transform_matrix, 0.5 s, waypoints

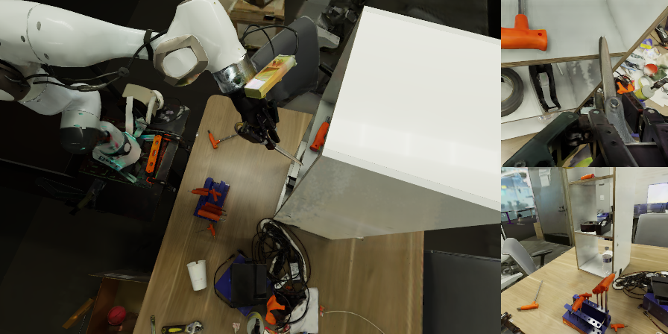R 665 6 671, 61 -40 -68, -31 -91 26, 20. Camera 681 -255 1271, -8 29 -95, 96 27 0
matrix: 0.729 -0.315 0.608 0.665 -0.059 -0.913 -0.403 0.006 0.682 0.258 -0.684 0.671; gripper: 0.020

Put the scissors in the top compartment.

matrix: 0.677 -0.284 0.679 0.794 -0.014 -0.927 -0.374 -0.032 0.736 0.243 -0.632 0.667; gripper: 0.000
